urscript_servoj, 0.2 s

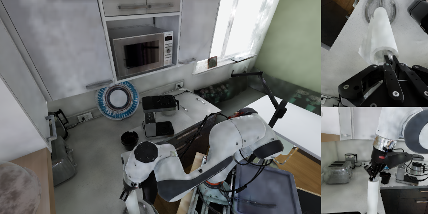R joints 5 -27 42 -124 6 119 37, 343 391 511, 33 4 -94, -13 99 -1, 9. Camera 72 612 1208, 35 -72 -60, -90 -44 0
servoj([0.0850, -0.4699, 0.7380, -2.1578, 0.0970, 2.0725, 0.6482])
rq_move(227)

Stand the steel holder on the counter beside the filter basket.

servoj([0.0866, -0.4831, 0.7256, -2.1349, 0.0978, 2.0437, 0.6420])
rq_move(255)
